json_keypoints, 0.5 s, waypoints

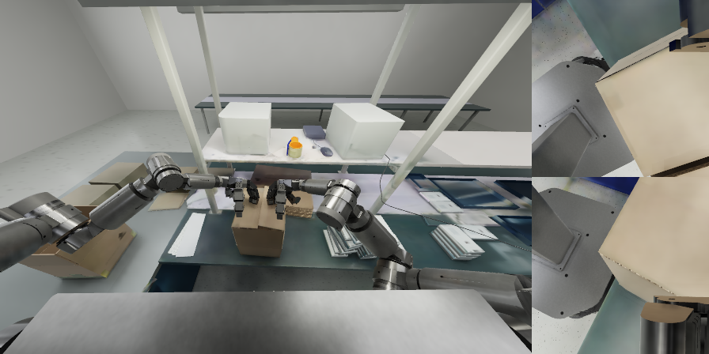R 430 -59 366, -55 28 -79, -81 6 59, 121, tips -60 -29 152, -100 -165 147, -78 -189 142, -5 -90 65. L 441 95 364, -66 -15 -73, 75 -16 -64, 124, tips -62 49 146, -92 187 127, -71 214 122, -11 105 32. Base. Camera 56 1 860, 76 -1 -65, -1 -100 0
{"right": {"points": [496.5, -93.4, 460.2, 487.3, -63.6, 324.6, 373.4, -55.4, 407.4], "thumb": [-60.0, -29.5, 151.6], "index": [-99.8, -165.3, 146.7], "middle": [-77.9, -189.2, 142.3], "ring": [-5.5, -90.3, 64.9]}, "left": {"points": [520.4, 113.7, 452.3, 494.7, 84.3, 318.0, 387.1, 106.6, 410.5], "thumb": [-61.7, 48.9, 146.3], "index": [-91.9, 187.2, 127.3], "middle": [-70.6, 214.1, 121.6], "ring": [-11.2, 104.9, 32.1]}, "base": [0.0, 0.0, 0.000]}

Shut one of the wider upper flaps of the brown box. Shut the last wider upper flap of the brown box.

{"right": {"points": [495.4, -89.4, 458.8, 487.3, -59.6, 322.3, 371.1, -51.3, 407.0], "thumb": [-59.9, -30.1, 151.5], "index": [-100.2, -165.9, 146.6], "middle": [-77.7, -188.9, 142.4], "ring": [-5.6, -90.0, 63.8]}, "left": {"points": [520.1, 113.2, 450.0, 495.2, 83.4, 315.6, 386.9, 104.1, 408.1], "thumb": [-62.2, 49.7, 146.2], "middle": [-70.5, 213.9, 121.7], "ring": [-11.1, 104.9, 32.4]}}
